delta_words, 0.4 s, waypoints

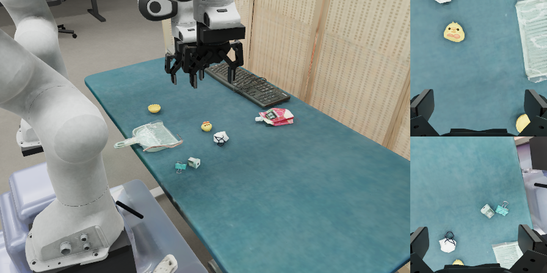R 18 369 758, 0 100 1, -96 0 -28, 85. L -58 500 1046, 1 100 -1, -94 1 -33, 85. Camera 677, 0 57 82, 100 0 0

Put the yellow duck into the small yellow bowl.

R right 0 tipaway 0 open 1 L right 65 down 115 near 39 cw 2 tipleft 1
